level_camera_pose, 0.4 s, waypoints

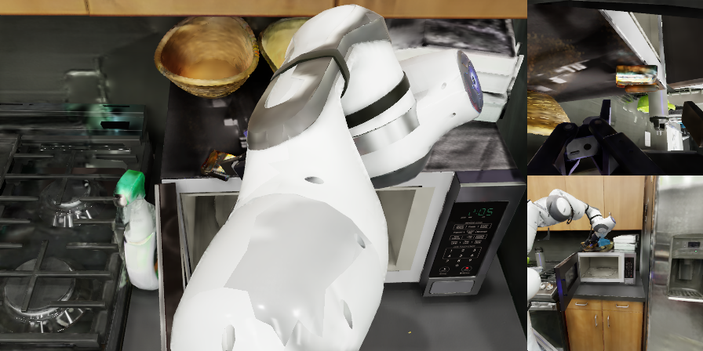R -29 585 625, -71 61 34, -43 0 -90, 69. Camera 953, 0 71 70, 100 -1 0
R493646406429561534457500410069

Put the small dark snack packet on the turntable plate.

R492646407428560534457500410080
